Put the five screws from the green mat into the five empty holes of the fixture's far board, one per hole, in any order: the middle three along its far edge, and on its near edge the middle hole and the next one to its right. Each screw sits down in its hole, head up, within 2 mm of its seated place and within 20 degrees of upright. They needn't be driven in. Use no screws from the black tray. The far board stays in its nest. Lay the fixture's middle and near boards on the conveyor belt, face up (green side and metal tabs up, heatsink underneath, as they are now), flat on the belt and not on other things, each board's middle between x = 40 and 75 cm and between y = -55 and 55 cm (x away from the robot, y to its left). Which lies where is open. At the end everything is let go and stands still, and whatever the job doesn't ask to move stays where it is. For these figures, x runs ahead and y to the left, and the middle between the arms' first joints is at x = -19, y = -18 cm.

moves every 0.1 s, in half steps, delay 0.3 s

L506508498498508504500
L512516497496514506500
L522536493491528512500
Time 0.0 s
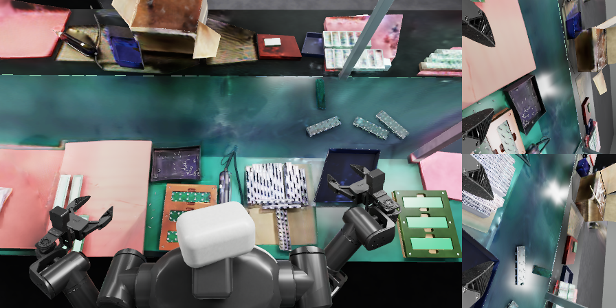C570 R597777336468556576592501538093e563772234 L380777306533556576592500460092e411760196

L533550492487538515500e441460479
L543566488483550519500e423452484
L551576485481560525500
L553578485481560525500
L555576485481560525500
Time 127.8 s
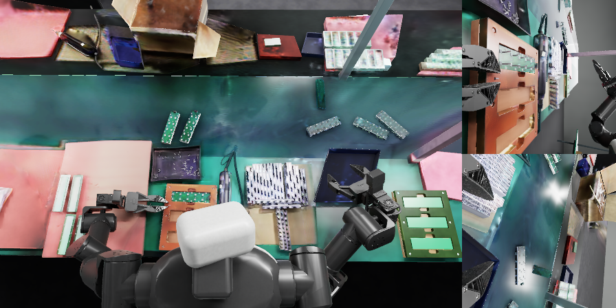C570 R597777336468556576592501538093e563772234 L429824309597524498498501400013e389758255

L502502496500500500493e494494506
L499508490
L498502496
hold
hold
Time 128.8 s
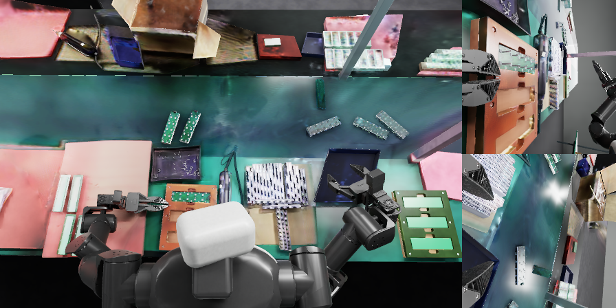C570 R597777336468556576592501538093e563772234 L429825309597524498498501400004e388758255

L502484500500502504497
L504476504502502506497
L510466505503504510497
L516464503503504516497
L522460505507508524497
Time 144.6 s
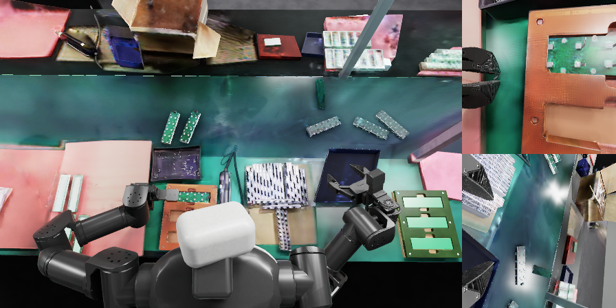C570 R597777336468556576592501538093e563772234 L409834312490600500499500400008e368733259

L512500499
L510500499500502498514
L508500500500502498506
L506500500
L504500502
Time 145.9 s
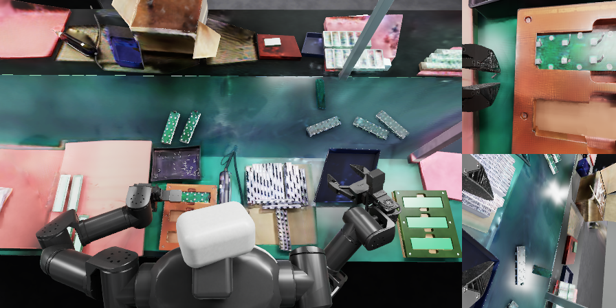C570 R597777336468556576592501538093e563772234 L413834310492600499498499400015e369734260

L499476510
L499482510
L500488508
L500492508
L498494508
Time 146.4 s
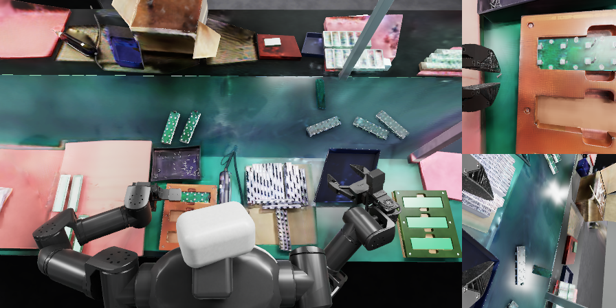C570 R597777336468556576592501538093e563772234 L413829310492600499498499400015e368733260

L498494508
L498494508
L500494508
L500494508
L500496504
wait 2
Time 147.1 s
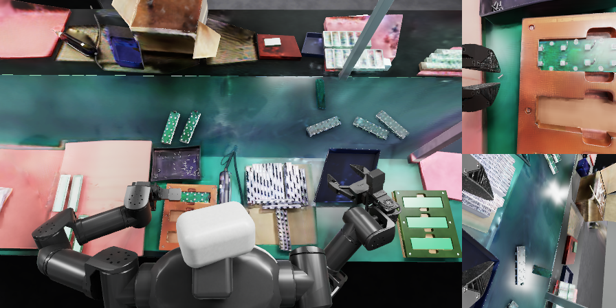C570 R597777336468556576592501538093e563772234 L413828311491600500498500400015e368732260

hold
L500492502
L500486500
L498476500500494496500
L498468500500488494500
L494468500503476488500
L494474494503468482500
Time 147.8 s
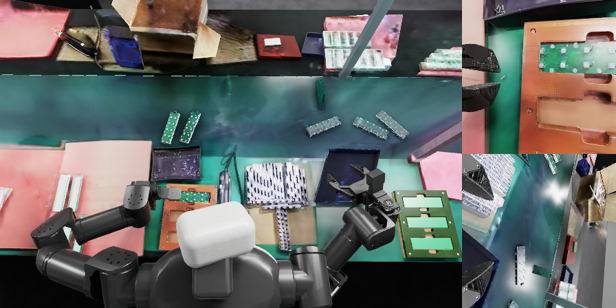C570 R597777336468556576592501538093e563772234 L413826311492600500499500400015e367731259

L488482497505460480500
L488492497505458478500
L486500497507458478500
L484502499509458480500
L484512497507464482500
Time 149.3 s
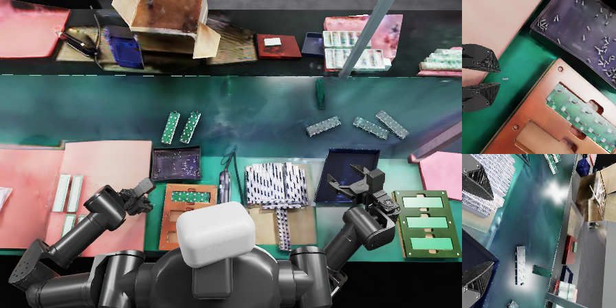C570 R597777336468556576592501538093e563772234 L409827310521596516558501418015e363731237

L502504496
L500502498
L500502498
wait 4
L502506500500496500500
L502512500500494500500
L506520502500492500500
L508526506500492500500
L510522507
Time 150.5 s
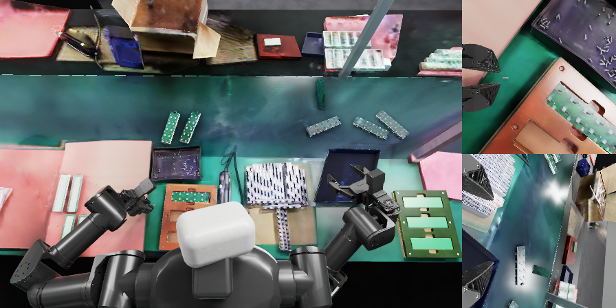C570 R597777336468556576592501538093e563772234 L409829310521597515559500419015e363733236

L506518506500496500500
L502510506
L502504504
L500502502500500500495
L500502500500500500495
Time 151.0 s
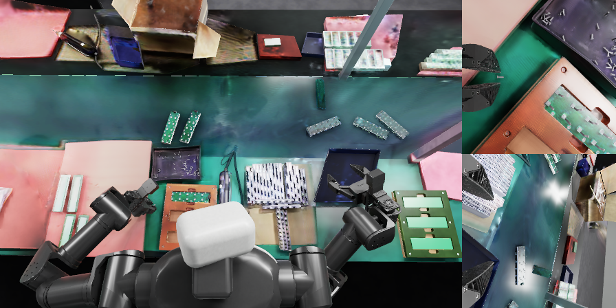C570 R597777336468556576592501538093e563772234 L411834310520597516563500422015e366738236

L500502500500500500495
L502502498500500500495
L502502498498500500495
L502502496498502500495
hold
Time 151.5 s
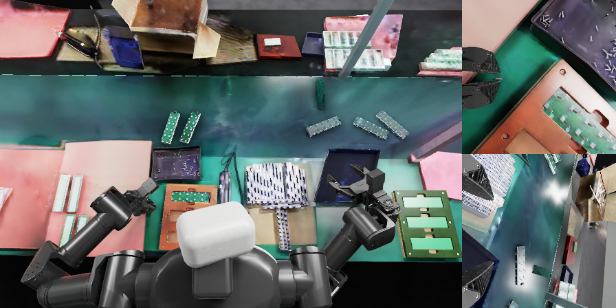C570 R597777336468556576592501538093e563772234 L410834311520597517563501423008e367738237

hold
hold
L500502496500500500507
hold
hold
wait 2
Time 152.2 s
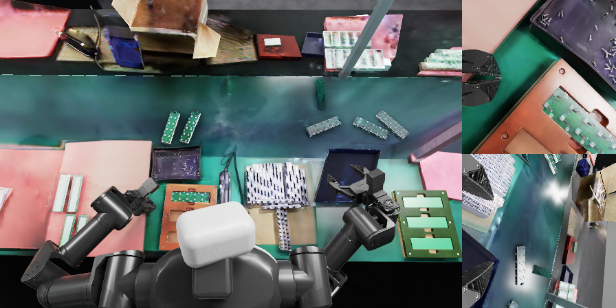C570 R597777336468556576592501538093e563772234 L411834311520597517563500422004e367738237

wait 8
L498496496
L498492496
L496478496
L494464500
L498450504502504500500
L504444504502508500500
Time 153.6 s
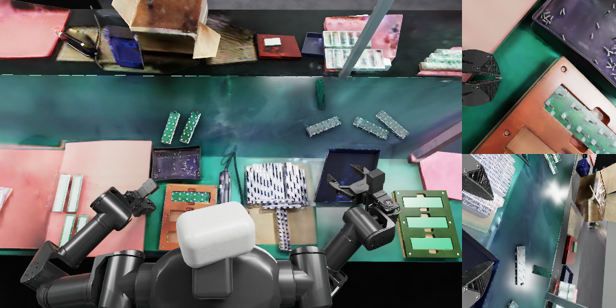C570 R597777336468556576592501538093e563772234 L411834310520597516563499422004e366737236

L520446507502522500500
L534452506502534502500
L546468507504548502500
L558484503502556500500
L552500497500550502500
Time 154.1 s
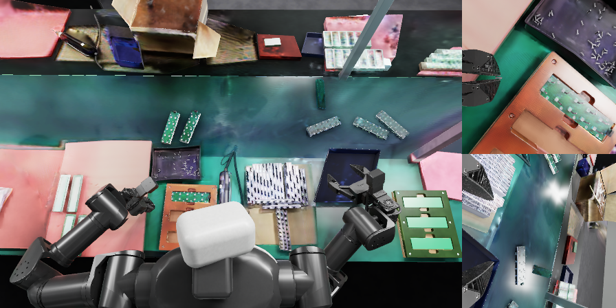C570 R597777336468556576592501538093e563772234 L413823309522597513554498416004e363732239

L548508499502544500500
L538514500500532500500
L524518501500522500500
L514516503502510500500
L502516504
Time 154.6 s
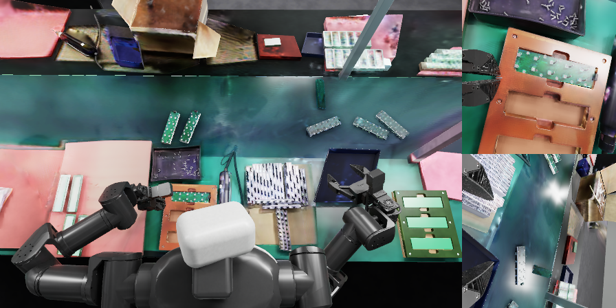C570 R597777336468556576592501538093e563772234 L426821309526597503514499401004e362729247

L502512506
L500508506
L500502506
L498502506
L498502506502502500514
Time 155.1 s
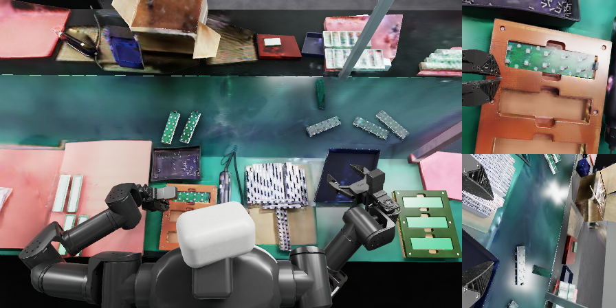C570 R597777336468556576592501538093e563772234 L429826308526597501508499400004e364732249

L498502504500500500511
L500500500500500500507
L500500500
hold
hold
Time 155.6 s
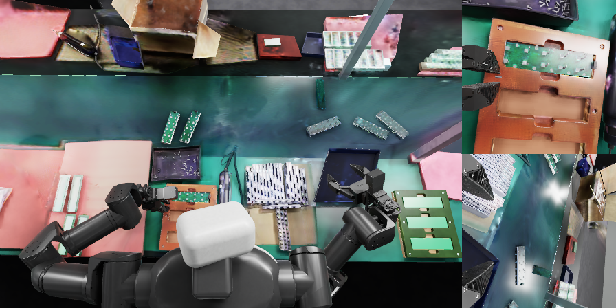C570 R597777336468556576592501538093e563772234 L429826308526596501507499400013e364732249

hold
L500498500
L500494500
L498492500500500494500
L498488502501500490500
L488490507503498484500
L490490507503500476500
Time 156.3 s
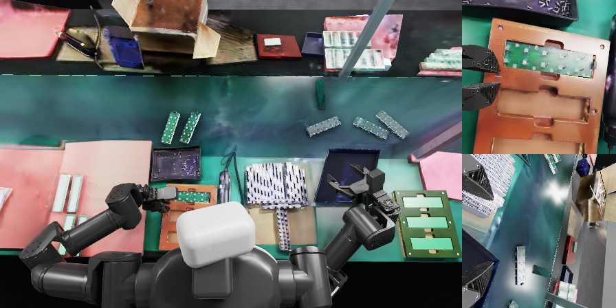C570 R597777336468556576592501538093e563772234 L430825308527596501507499400013e364731248

L480496507504498472500
L480498507504498468500
L476502505502498468500
L478502505502498466500
L480504505504498462500
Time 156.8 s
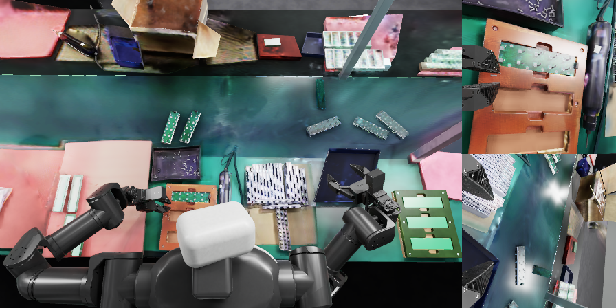C570 R597777336468556576592501538093e563772234 L431823308549587502506499400013e360724244

L482504503504498460500
L484506503502496458500
L484504507502496458500
L486504507502496458500
L487502513504496458500e572604510
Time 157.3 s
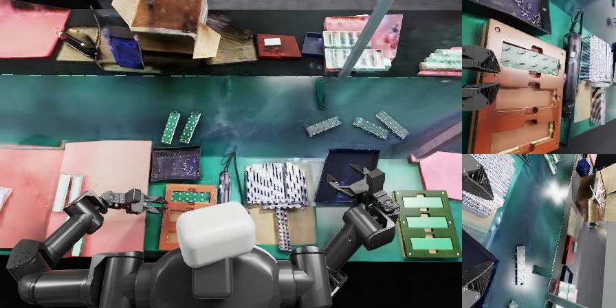C570 R597777336468556576592501538093e563772234 L429822308577563504505500400013e362728241

L491502516506496466500
L493502518506494472500
L493498516503496480500
L497500516503496488500
L497496514
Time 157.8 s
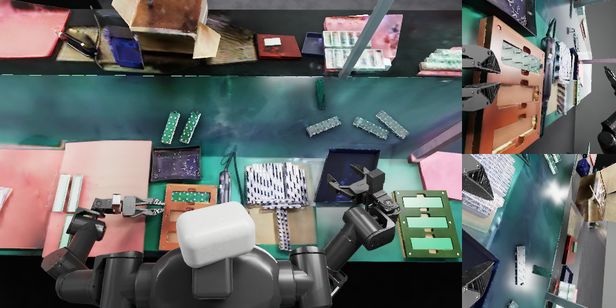C570 R597777336468556576592501538093e563772234 L426822306595532505505499400013e376750242

L497496510
L498494508
L498494508
L498496508
L500496506
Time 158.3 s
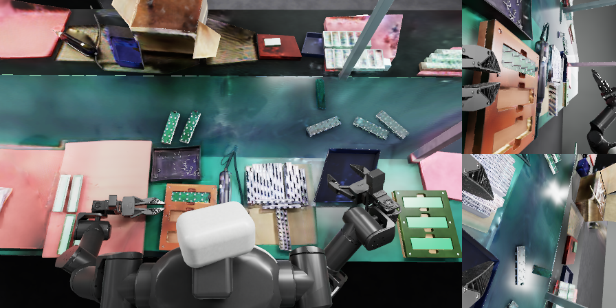C570 R597777336468556576592501538093e563772234 L426823307597524506507499400013e383756246

hold
hold
hold
hold
L500502498500504500500
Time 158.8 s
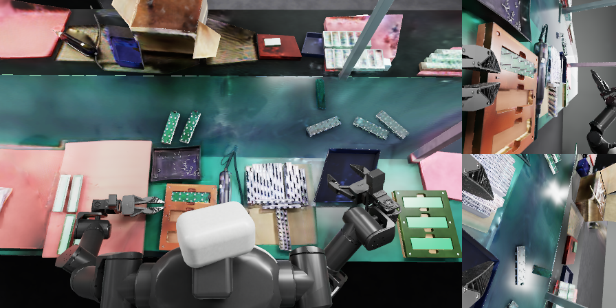C570 R597777336468556576592501538093e563772234 L426822309597524507507500400013e383756246

L504504498500508500500
L510506505500510500500
L514508501500514500500
L514510503500512500500
L512510503500508500500
L510508501
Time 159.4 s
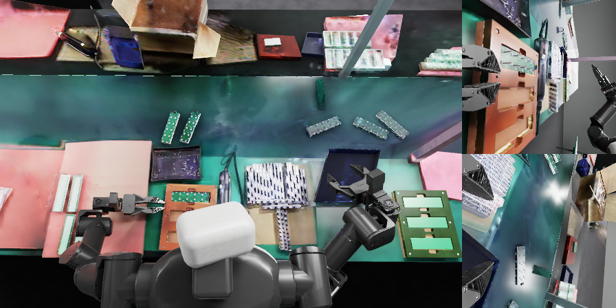C570 R597777336468556576592501538093e563772234 L427823308597524501501500400013e385757250

L508506498
L506504498
L504504498
L502504498498502500487e497494510
L502502496498502500487e496494508
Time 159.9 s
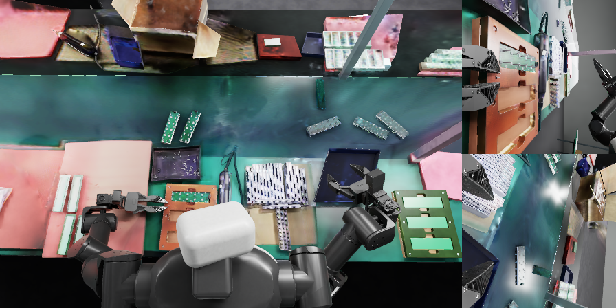C570 R597777336468556576592501538093e563772234 L429825309597524497497500400013e389759255

L500506492498504504493
L498504492
L498504492
L498504494
L498504494
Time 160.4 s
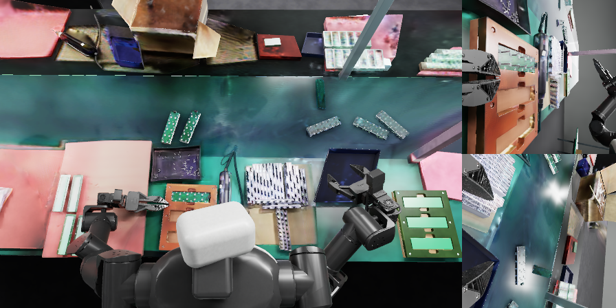C570 R597777336468556576592501538093e563772234 L429824309597524497496500400004e389758256

L500504496
L500504496
L500502496
L498502496
L498502496
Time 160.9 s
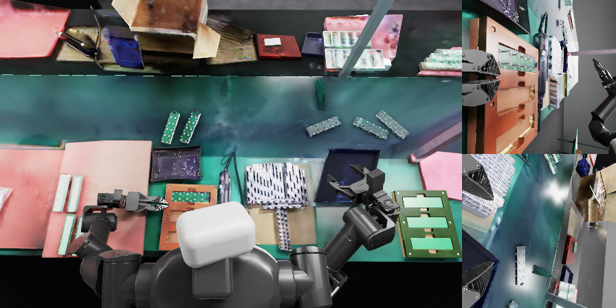C570 R597777336468556576592501538093e563772234 L429824309597524497496500400004e389758256

L500504496
L500502496
L498502496
L500502496
L500502496
L500502496
L500502496
L500498496
L500494496
L502486498502500502497
L506476502504500506497
L512464505503502512497
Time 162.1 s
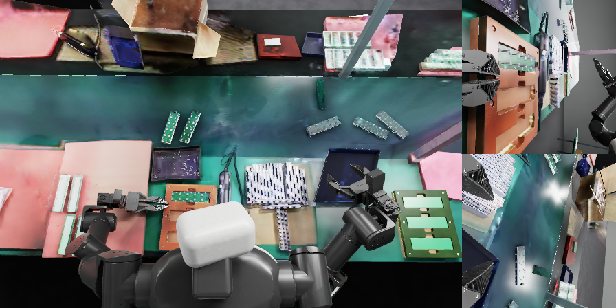C570 R597777336468556576592501538093e563772234 L429824309597525496496499400004e387757255

L516458505505504516497
L524458503507506522497
L532460504506506528497
L540462504506508534497
L544468504508508536497
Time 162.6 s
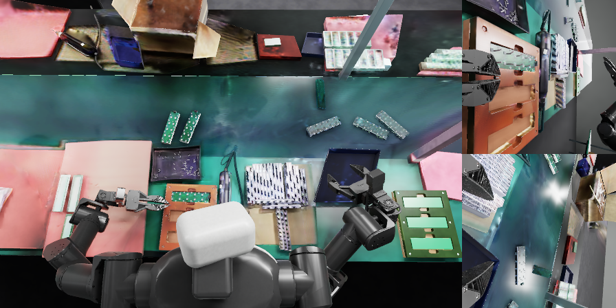C570 R597777336468556576592501538093e563772234 L431820309593537496496500400004e374746248

L550470507508508536497
L552472507508508536497
L556472509510508535497
L553474511510508535497
L555476511508508535497
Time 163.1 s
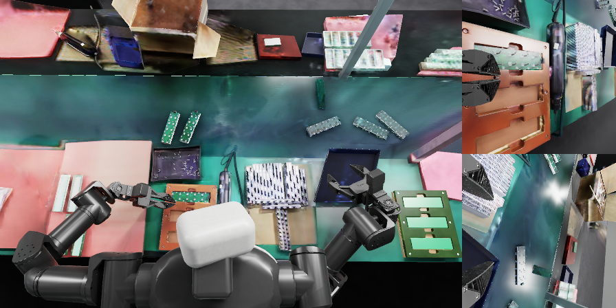C570 R597777336468556576592501538093e563772234 L438817309573568493491500400004e362729246

L562478509508508533497
L564482508508508533497
L564486506508508533497
L566488506508508533497
L564494502506510534497
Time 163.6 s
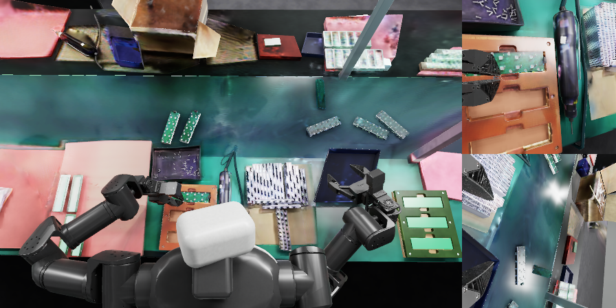C570 R597777336468556576592501538093e563772234 L447815311542591495486501401004e366732254

L558502501504510532498
L546510501504510530498
L530516504505508524498
L522520503503506516498
L510520503502502508498e527512512
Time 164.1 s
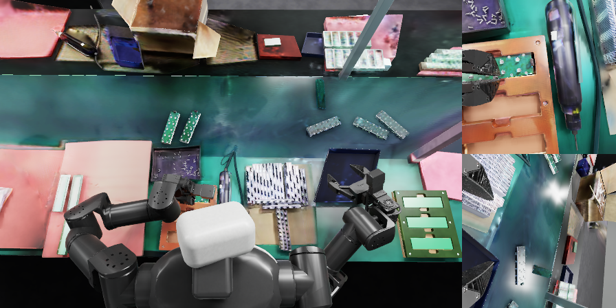C570 R597777336468556576592501538093e563772234 L458816312510599498481500402003e384742276

L508516502e512514497
L506512498
L506504500
L506500502
L506498502
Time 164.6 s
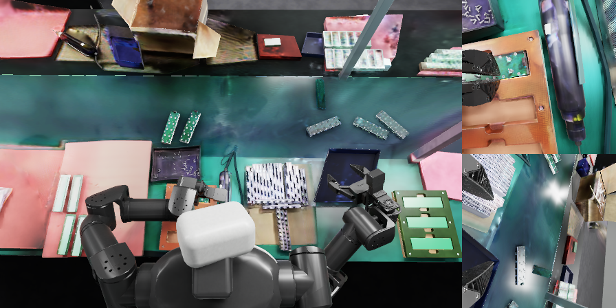C570 R597777336468556576592501538093e563772234 L460821313499600500479499402003e394744284

L506498502
L506498500
L506496500
L506496500
L504496500
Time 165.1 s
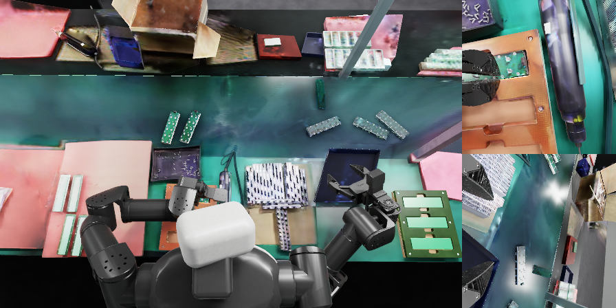C570 R597777336468556576592501538093e563772234 L460822313499600500479499402003e394744283

L502498502
hold
hold
hold
L500504502
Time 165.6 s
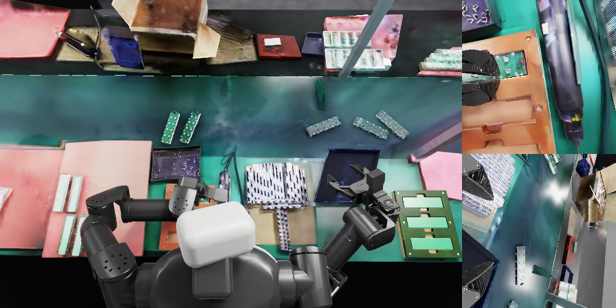C570 R597777336468556576592501538093e563772234 L461821313500600500479500402003e394744284

L500510504
L500512502
L500512498
L500510498
L500508498
L500506496
L500504496
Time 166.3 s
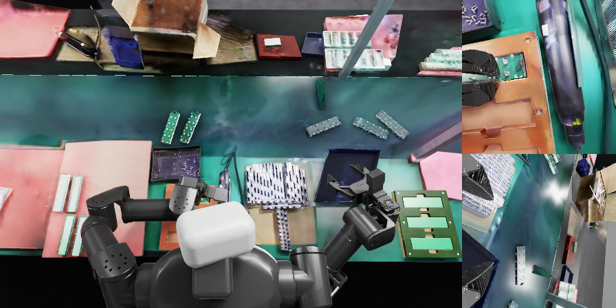C570 R597777336468556576592501538093e563772234 L461823314500600500479500402003e394745283

L500504498
L500502498
L500502498
L500502498
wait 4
L498502498
hold
L500502500
L500504500
L498504500
L498504498
L500504500
hold
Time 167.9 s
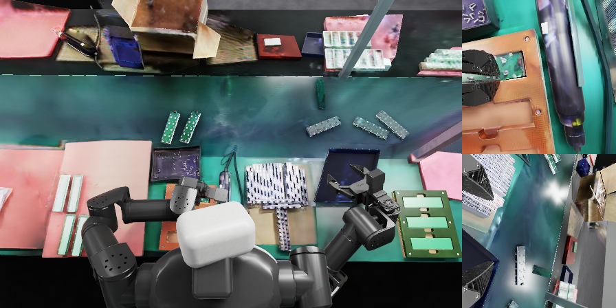C570 R597777336468556576592501538093e563772234 L461824313500600500479500402003e395746283

L498502500
L500502500
hold
hold
Le500508492
Le500508492
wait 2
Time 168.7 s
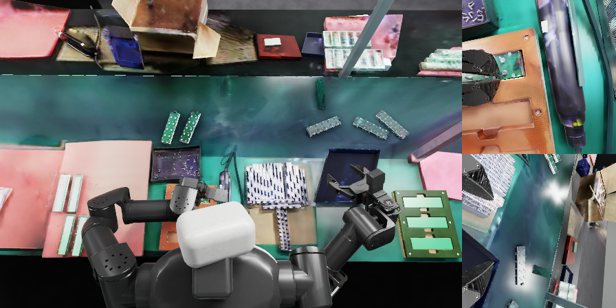C570 R597777336468556576592501538093e563772234 L461825313500600500479500402003e395746282

hold
L500502500
hold
L500504500
hold
L500504500500500500514
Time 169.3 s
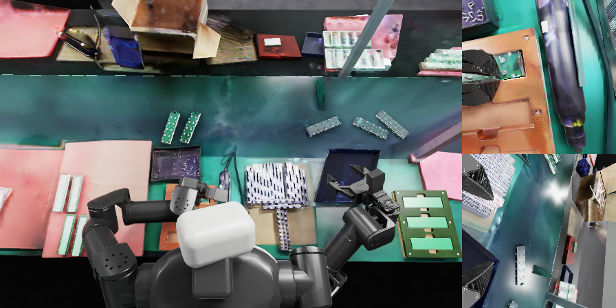C570 R597777336468556576592501538093e563772234 L461825313500600500479500402003e395747281

L498502500500500500506
L498502500
hold
hold
hold
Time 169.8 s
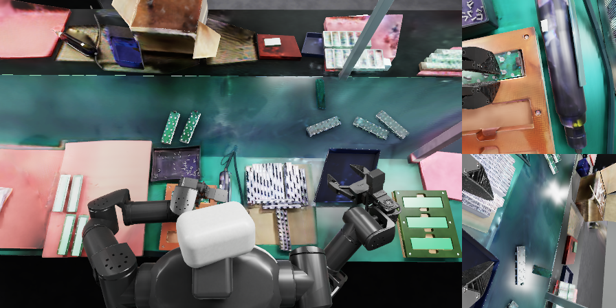C570 R597777336468556576592501538093e563772234 L461825313500600500479500402009e395747281

hold
L500494500
L500490500
L500472502
L500458502
L502458504
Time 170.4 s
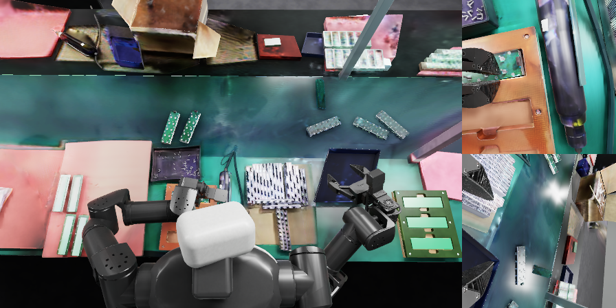C570 R597777336468556576592501538093e563772234 L461825313500600499479499402007e395747281

L502464502
L502480502
L502492502
hold
hold
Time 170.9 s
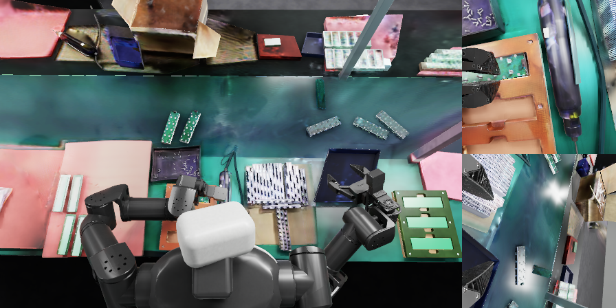C570 R597777336468556576592501538093e563772234 L461817313500600499479499402007e394743284

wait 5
L492500504500500496540
L486498505498498492540
L468496506497490486540
L457492510497488478530
L441490513496484472518
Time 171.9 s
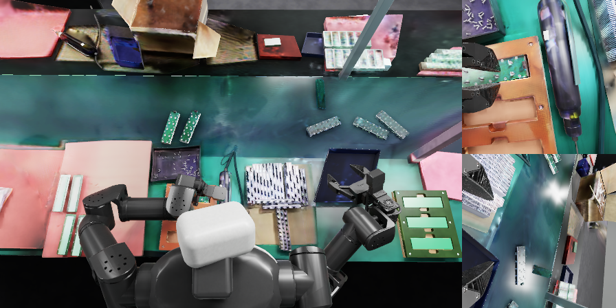C570 R597777336468556576592501538093e563772234 L460816314502600500478500402026e391743282

L431488518496480468509
L431488520498480472500
L435488520499482476500
L451494515499488482500
L459498512499490490500
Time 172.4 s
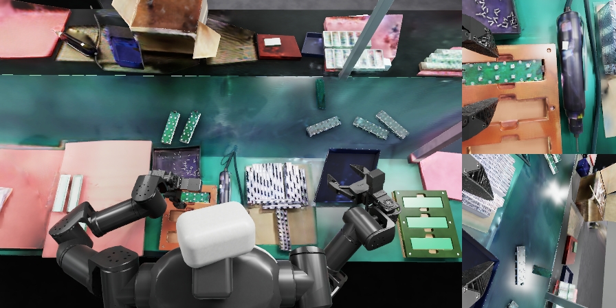C570 R597777336468556576592501538093e563772234 L449814316526597497489500401064e375741264

L480500505498494494500
L490502501
hold
hold
hold
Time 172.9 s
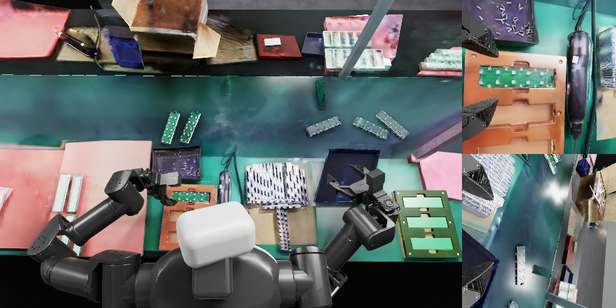C570 R597777336468556576592501538093e563772234 L441812318538593499497500400064e368736254

hold
hold
hold
hold
hold
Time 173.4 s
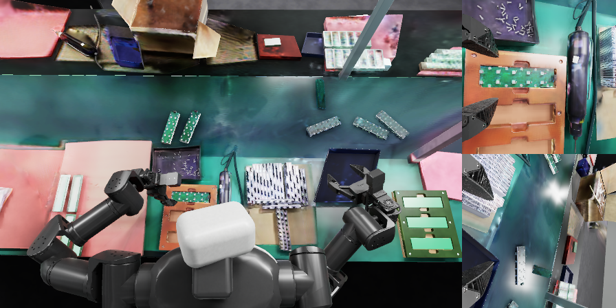C570 R597777336468556576592501538093e563772234 L441813318538593499497500400064e368736254

hold
hold
hold
hold
hold
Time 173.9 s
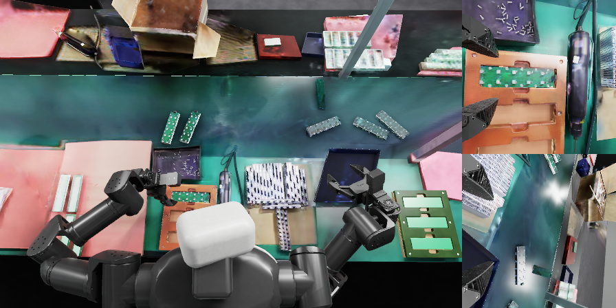C570 R597777336468556576592501538093e563772234 L441813318538593499497499400064e368736254

hold
hold
hold
hold
hold
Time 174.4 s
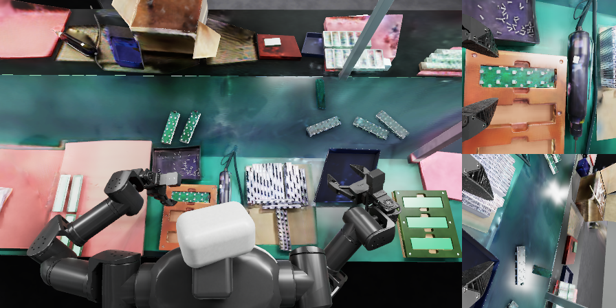C570 R597777336468556576592501538093e563772234 L441813318538593499497499400064e368736254

done
